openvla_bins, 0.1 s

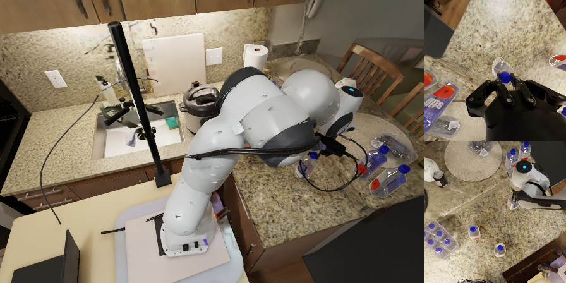R 450 57 942, 1 64 76, -82 -43 37, 32. Camera 827, 0 -65 -76

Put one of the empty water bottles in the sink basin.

117 113 118 123 127 129 1
